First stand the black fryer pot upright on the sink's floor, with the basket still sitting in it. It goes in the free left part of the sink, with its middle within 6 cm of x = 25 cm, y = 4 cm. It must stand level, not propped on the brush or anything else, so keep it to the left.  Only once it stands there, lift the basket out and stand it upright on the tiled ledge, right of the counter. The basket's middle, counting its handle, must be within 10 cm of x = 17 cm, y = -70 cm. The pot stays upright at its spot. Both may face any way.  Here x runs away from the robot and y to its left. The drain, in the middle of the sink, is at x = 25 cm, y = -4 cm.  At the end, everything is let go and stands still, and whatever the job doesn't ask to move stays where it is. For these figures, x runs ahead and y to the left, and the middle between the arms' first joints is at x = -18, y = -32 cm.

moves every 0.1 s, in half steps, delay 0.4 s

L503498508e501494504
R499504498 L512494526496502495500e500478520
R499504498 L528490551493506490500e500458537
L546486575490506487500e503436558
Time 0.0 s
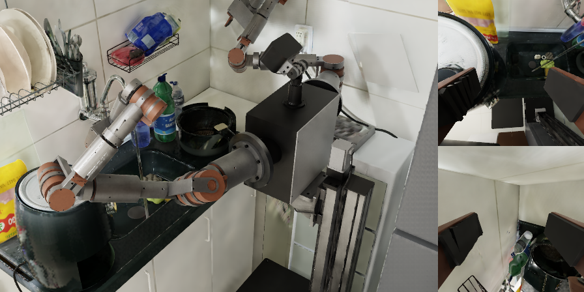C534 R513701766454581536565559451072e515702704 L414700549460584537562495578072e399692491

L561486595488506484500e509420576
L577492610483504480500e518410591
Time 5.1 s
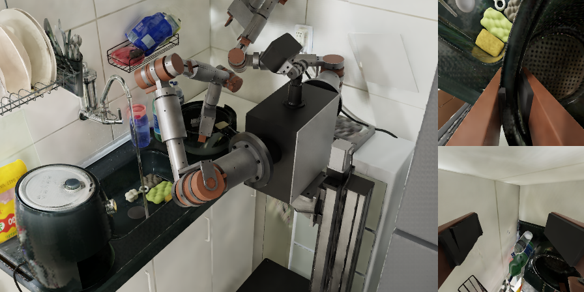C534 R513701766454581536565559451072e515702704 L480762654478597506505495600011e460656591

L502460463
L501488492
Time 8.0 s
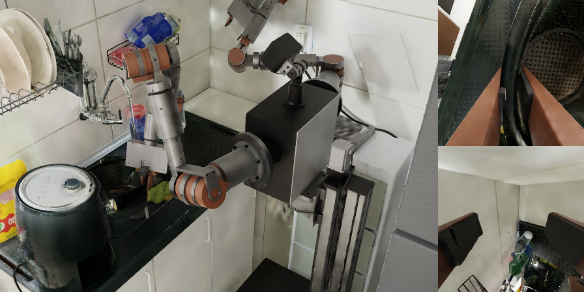C534 R513701766454581536565559451072e515702704 L434768588487594467403495525011e460638570

L490570507506488501490e489548548
L497526500e496520521
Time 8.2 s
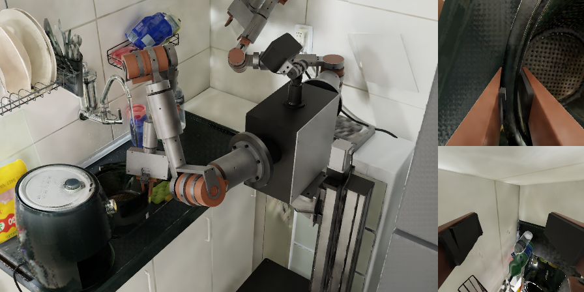C534 R513701766454581536565559451072e515702704 L434780592492596472402496518011e458644577

L499504498
hold
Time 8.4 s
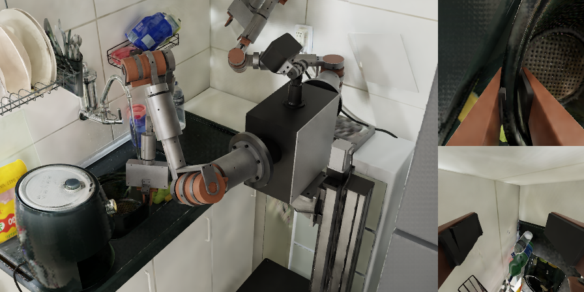C534 R513701766454581536565559451072e515702704 L433793595494597477400496508011e456651586

hold
hold
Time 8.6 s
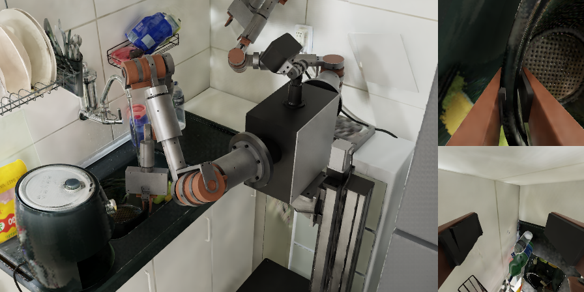C534 R513701766454581536565559451072e515702704 L432798596495597478400496504011e455655591

hold
hold
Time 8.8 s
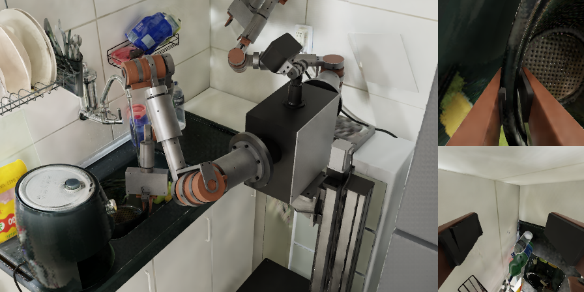C534 R513701766454581536565559451072e515702704 L432799596495597478400496504011e455656591

hold
L500500500500500500535
L500500500500500500535
L500502500500502500519
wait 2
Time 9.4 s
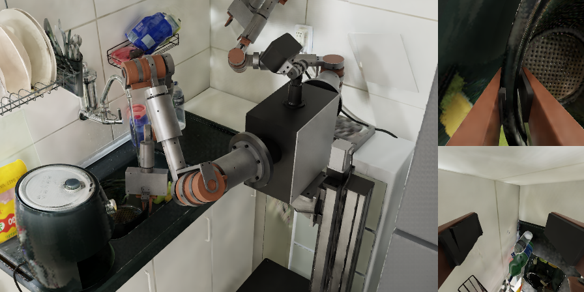C534 R513701766454581536565559451072e515702704 L432799596495597478400495504018e455656591

hold
hold
